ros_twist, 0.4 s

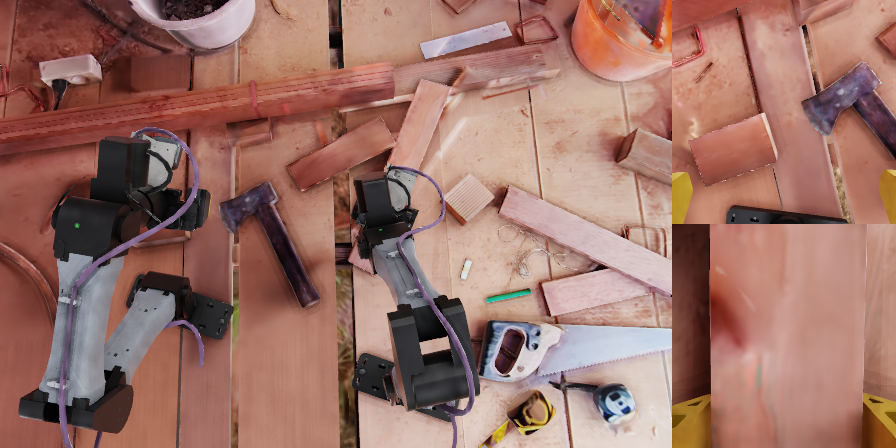R 317 -86 17, 51 1 -86, -4 -100 -3, 63. L 168 255 217, 41 5 -91, 14 -99 0, 93. Camera 32 -79 1097, 20 7 -98, 32 -95 0

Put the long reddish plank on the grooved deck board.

right_twist: {linear: {x: 0.002, y: -0.037, z: 0.040}, angular: {x: 0.05, y: -0.11, z: 0.01}}
right_gripper: {position: 0.022}
left_twist: {linear: {x: 0.000, y: 0.000, z: 0.000}, angular: {x: 0.00, y: 0.00, z: 0.00}}
left_gripper: {position: 0.093}
